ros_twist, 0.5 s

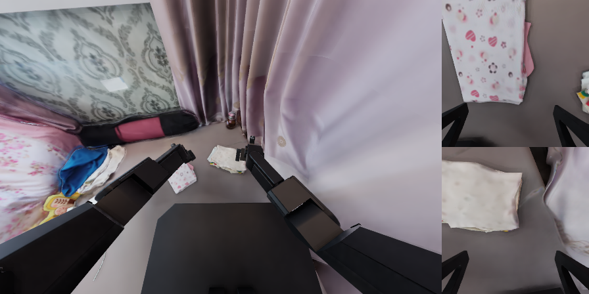R 540 -128 200, 25 -6 -97, -19 -98 1, 99. L 543 259 140, 5 7 -100, 58 -81 -3, 99. Base. Camera 221 24 844, 53 1 -85, -1 -100 -1

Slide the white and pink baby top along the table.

right_twist: {linear: {x: 0.003, y: 0.000, z: -0.029}, angular: {x: 0.00, y: -0.02, z: 0.00}}
right_gripper: {position: 0.100}
left_twist: {linear: {x: 0.003, y: -0.004, z: -0.029}, angular: {x: -0.01, y: -0.01, z: -0.02}}
left_gripper: {position: 0.099}
cmd_vel: {linear: {x: 0.000, y: 0.000}, angular: {z: 0.000}}
